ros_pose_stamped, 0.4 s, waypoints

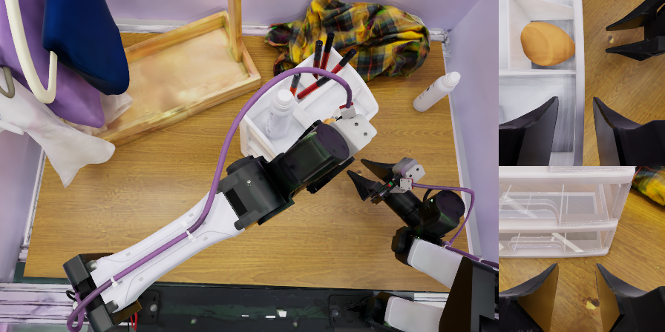R 335 -270 79, 76 64 -12, 65 -76 3, 40. L 314 -139 224, 50 -58 -65, -76 -65 -1, 39. Camera 146 -4 826, 24 0 -97, 2 -100 1
right_pose: {position: {x: 0.3353, y: -0.2695, z: 0.0791}, orientation: {x: -0.699, y: -0.268, z: -0.626, w: 0.221}}
right_gripper: {position: 0.0403}
left_pose: {position: {x: 0.3142, y: -0.1393, z: 0.2240}, orientation: {x: 0.823, y: -0.383, z: 0.382, w: 0.173}}
left_gripper: {position: 0.0388}

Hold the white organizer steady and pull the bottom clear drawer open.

right_pose: {position: {x: 0.3409, y: -0.2355, z: 0.0391}, orientation: {x: -0.695, y: -0.299, z: -0.597, w: 0.266}}
right_gripper: {position: 0.0413}
left_pose: {position: {x: 0.3164, y: -0.1454, z: 0.2289}, orientation: {x: 0.821, y: -0.377, z: 0.390, w: 0.178}}
left_gripper: {position: 0.0000}
